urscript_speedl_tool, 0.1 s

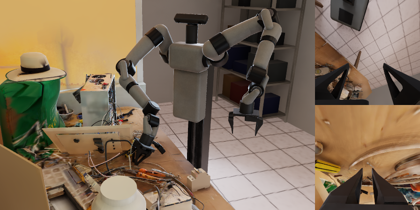R -96 690 1168, -44 87 -22, 45 0 -89, 23. L 364 543 1160, 0 100 0, 97 0 -25, 89. Base. Camera 713, 0 34 94, 100 0 0

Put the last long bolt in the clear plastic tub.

speedl(in_tool([0.006, 0.004, -0.006, 0.00, 0.00, 0.00]), a=5) # right
rq_move(188) # right
speedl(in_tool([0.000, 0.000, 0.000, 0.00, 0.00, 0.00]), a=5) # left
rq_move(3) # left
set_base([0.000, 0.000, 0.00])
